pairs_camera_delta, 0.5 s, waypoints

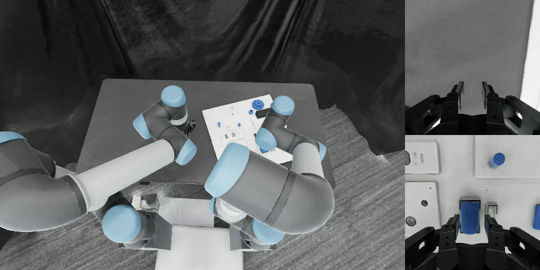R 288 27 1075, 1 46 89, 96 -24 11, 37. L -91 1 1022, 2 45 89, 96 -25 11, 27. Camera 1046, -2 -46 -89

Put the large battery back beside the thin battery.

R: position x=-2 y=+19 z=+22 rotation rx=-0.1 ry=+0.0 rz=+0.0 grip=-1 | L: position x=+0 y=+0 z=+0 grip=+1
